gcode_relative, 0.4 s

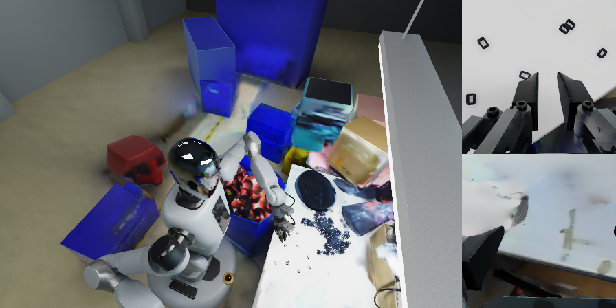R 300 -337 179, 80 21 -57, 24 -97 -1, 98. L 381 201 71, 36 -36 -86, -50 -85 15, 20. Camera 309 -410 1347, -26 64 -72, 93 38 0

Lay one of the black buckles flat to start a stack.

T2 G91 G1 X8.0 Y32.5 Z-17.2 A8.5 B5.5 C1.1 S19.6
